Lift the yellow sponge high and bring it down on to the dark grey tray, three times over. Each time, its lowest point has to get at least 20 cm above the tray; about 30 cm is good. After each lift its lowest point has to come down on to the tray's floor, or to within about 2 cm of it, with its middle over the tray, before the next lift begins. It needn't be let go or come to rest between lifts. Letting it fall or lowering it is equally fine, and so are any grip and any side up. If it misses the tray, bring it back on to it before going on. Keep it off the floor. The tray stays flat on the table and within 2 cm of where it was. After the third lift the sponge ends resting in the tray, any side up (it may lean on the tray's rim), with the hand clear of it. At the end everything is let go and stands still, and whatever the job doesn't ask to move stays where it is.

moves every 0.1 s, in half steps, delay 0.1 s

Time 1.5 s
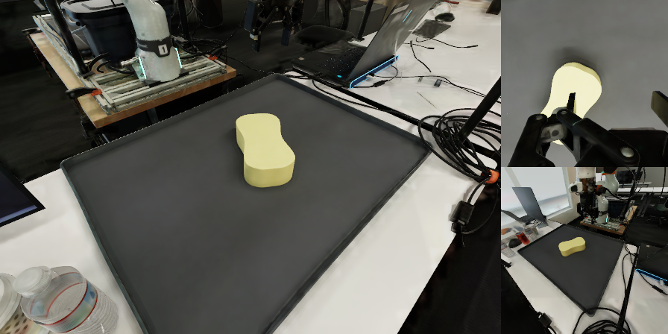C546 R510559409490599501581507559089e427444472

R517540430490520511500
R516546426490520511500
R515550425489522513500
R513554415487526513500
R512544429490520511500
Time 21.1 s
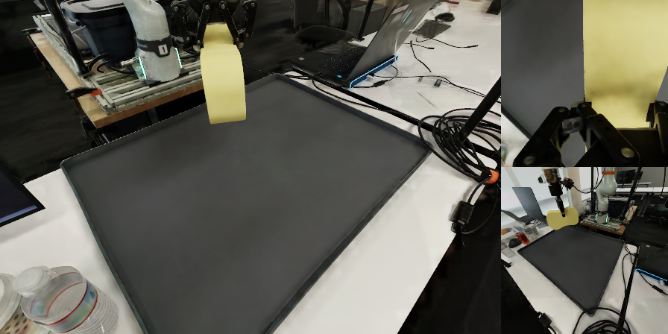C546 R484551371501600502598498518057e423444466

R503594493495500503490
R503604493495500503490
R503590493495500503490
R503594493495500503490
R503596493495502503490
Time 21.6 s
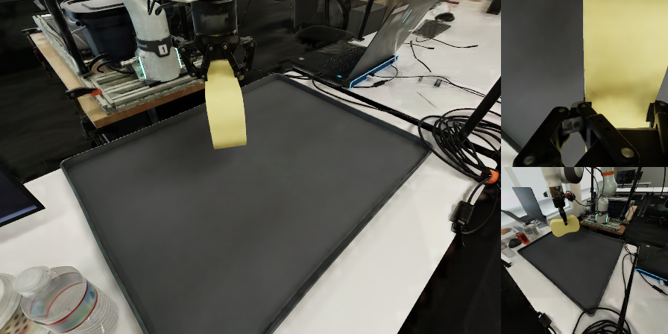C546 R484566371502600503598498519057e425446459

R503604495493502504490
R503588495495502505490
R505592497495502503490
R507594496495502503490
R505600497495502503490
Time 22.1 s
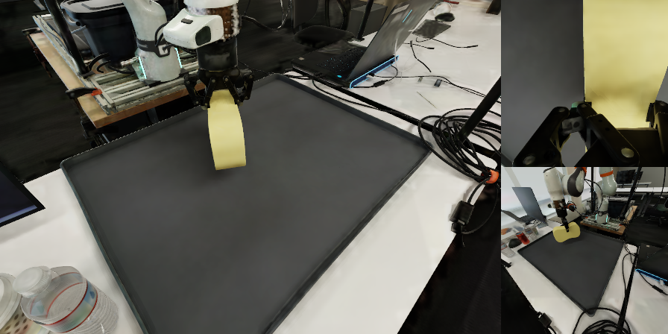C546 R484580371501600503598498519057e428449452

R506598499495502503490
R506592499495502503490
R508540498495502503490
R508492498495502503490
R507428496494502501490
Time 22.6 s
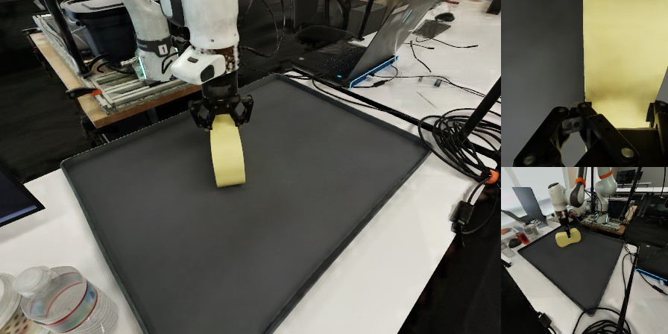C546 R483595370501600503598498519057e431453444

R507380496494502501490
R505346505
R505328511
R504324516
R502328518
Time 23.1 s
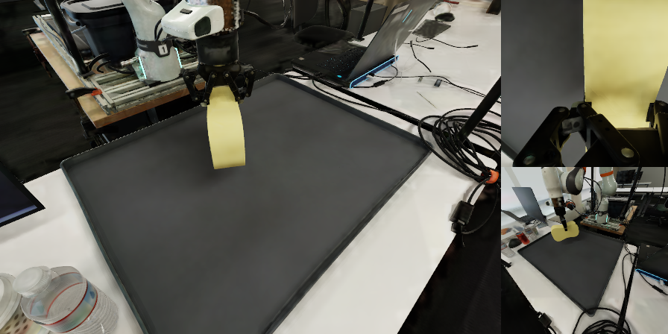C546 R484577368501600501599499517057e428449453

R502334516
R503338514
R505344511
R506348507
R505370503
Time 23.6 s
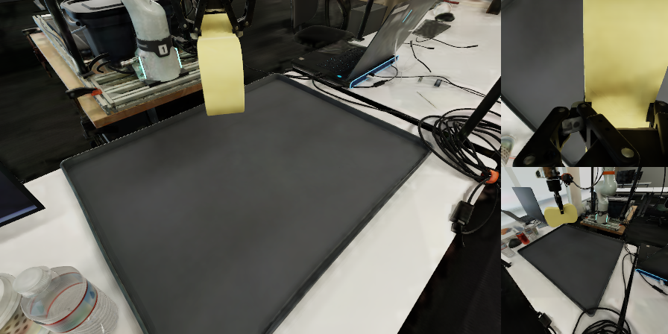C546 R484544370500600500598500517057e423444468

R504390501
R504466499
R506532499
R506560499
R508586498
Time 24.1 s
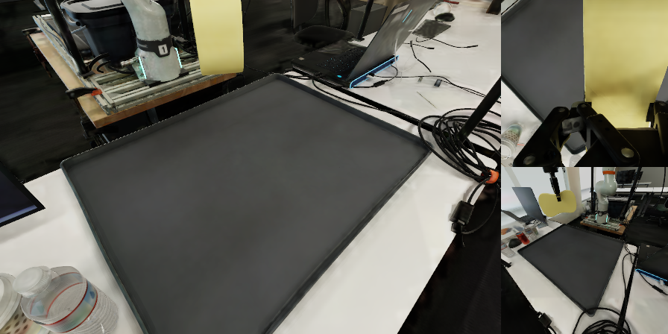C546 R483527371500600500598500518057e421443473

R509598494
R509608494
R507592494
R505594495
R505594495
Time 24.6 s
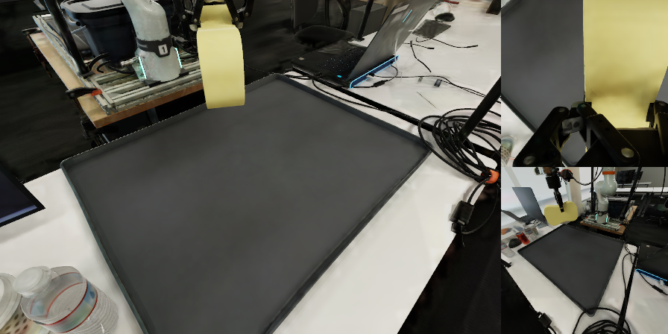C546 R484542371500600502598499518057e422444468

R505602495
R505588495
R503592495
R503596495
R503604493495500503490
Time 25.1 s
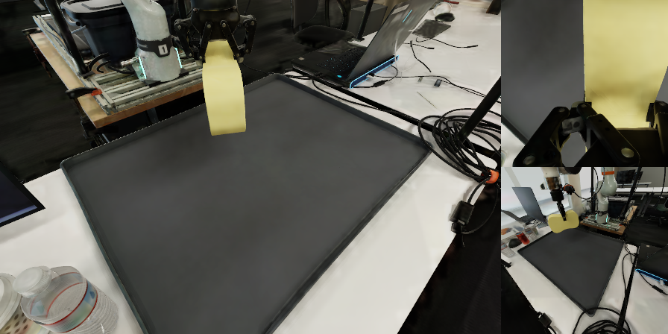C546 R484557371502600503598498518057e424445463

R503590495495500503490
R503592493495500503490
R503594493495500503490
R503602495493500504490
R503590495495500503490
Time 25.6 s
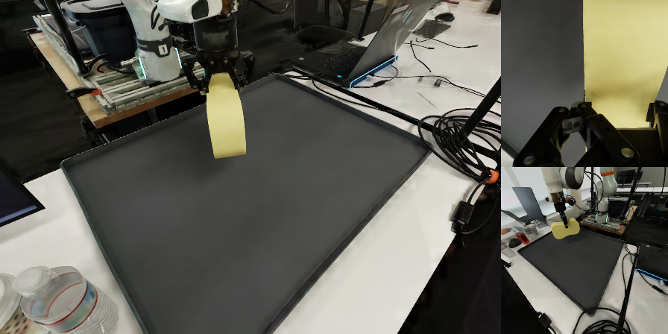C546 R484573370502600503598498518057e427447456

R503588497495502503490
R505580497495502503490
R505574497495502503490
R505568497495502503490
R506550499495502503490
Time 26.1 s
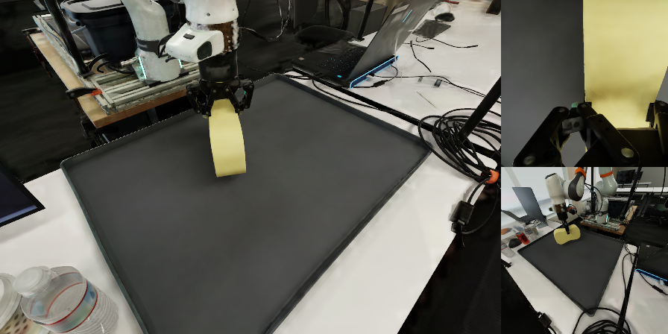C546 R484586370502600503598498519057e430451449

R504542499495502503490
R504536499493502504490
R504534499493502504490
R504534499495502503490
R504534501495502503490
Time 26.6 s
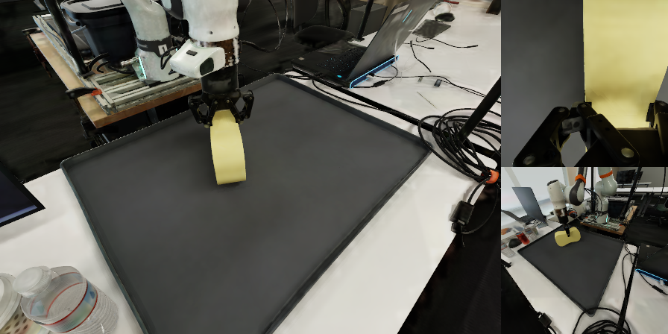C546 R484592370502600503598498519057e431453445

R504534499495502503490
R504534499495502503490
R506530499495502503490
R506524499495502503490
R506518499495502503490
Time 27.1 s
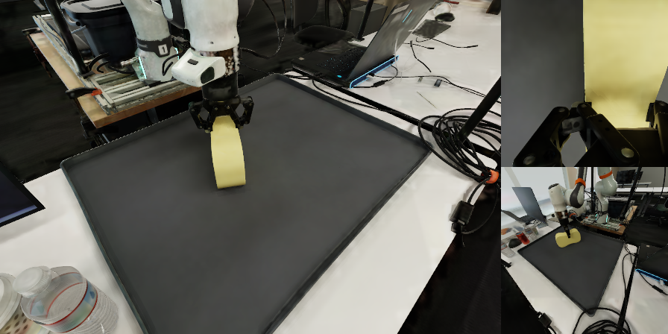C546 R484596370501600503598498519057e432454443

R506514499495502503490
R506512499495502503490
R506512501
R504510501
R502508500
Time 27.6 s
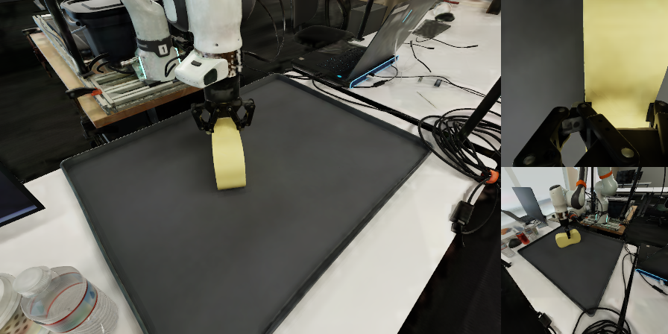C546 R484597370500600501598500518057e433455443

R502506500
R502506500500500498532
R502506500500500498532
R500506500500500498532
R499504502500500500525
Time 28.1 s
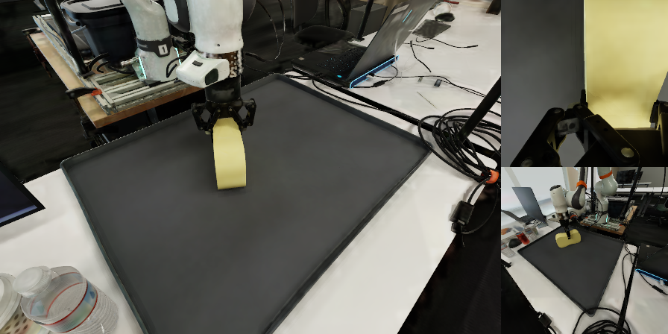C546 R485598370500600500598500518068e433455443

R497500503500500500516
R497496503500500500508
R496494501
R497494503
R497494503
R499494502
R499494502
R499494502
R499494502
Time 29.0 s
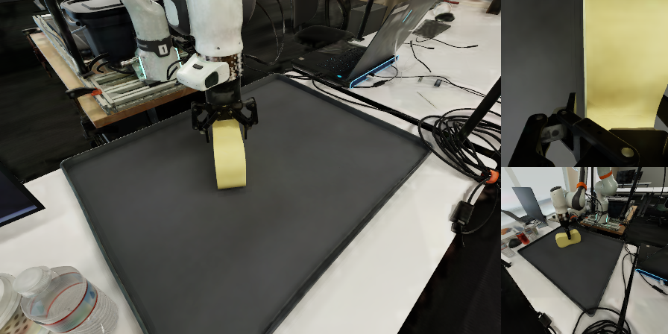C546 R485598370500600500598500517089e434455442

R499464502
R499434502
R499390502
R497358507
R500336508
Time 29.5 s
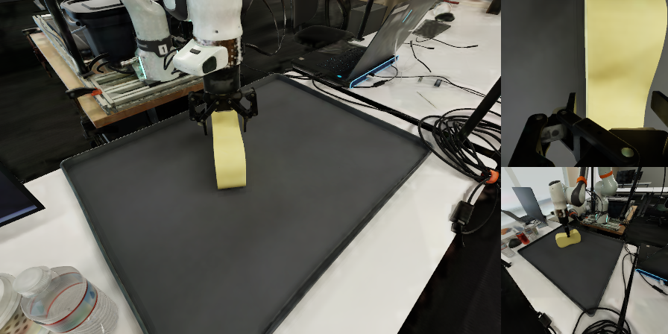C546 R484590369500600498599501517089e431452447

R504330509
R507378511506496499500
R508432508506494499500
R510480508508494498500
R512506505508496498500
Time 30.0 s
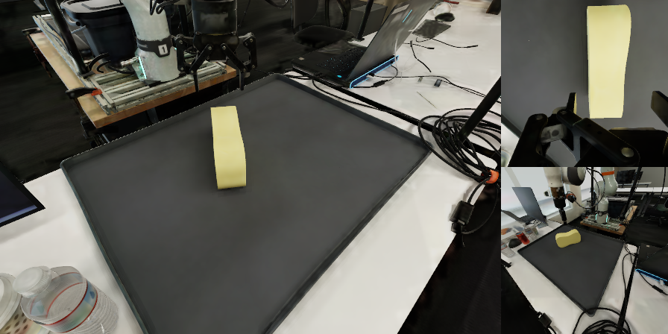C546 R483565370499600497599502516089e425445461

R513512503508496498500
R513510501507496496500
R512508499505496497500
R511504495
R506500492
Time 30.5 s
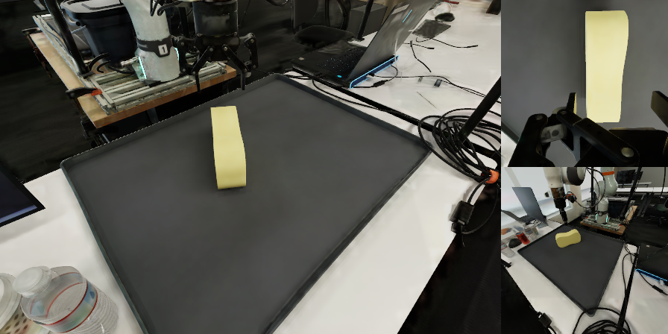C546 R484566371500600500598500518089e426446461

R503498493
R501496496
hold
hold
hold
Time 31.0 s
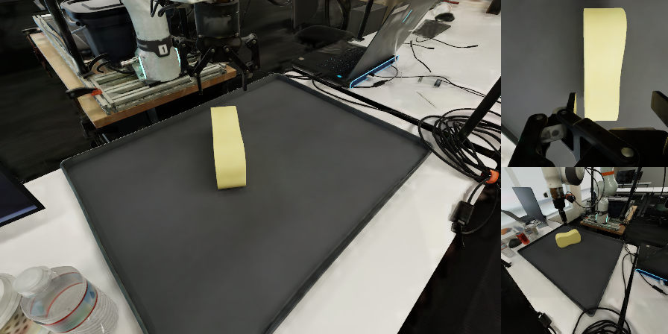C546 R485566370500600500598500518089e426446460

hold
hold
hold
hold
hold
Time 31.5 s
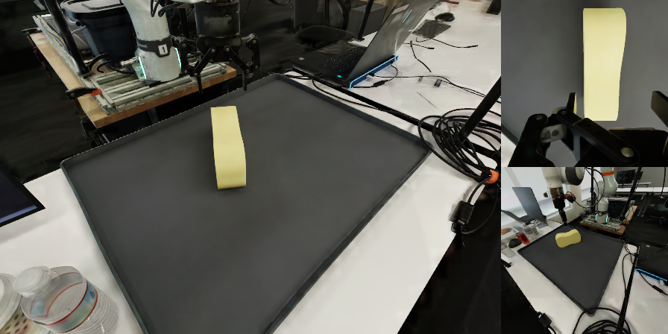C546 R485566370500600500598500518089e426446460

hold
hold
hold
hold
hold
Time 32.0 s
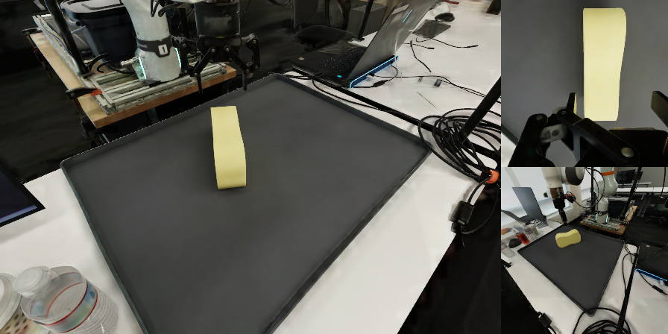C546 R485566370500600500598500518089e426446460

done
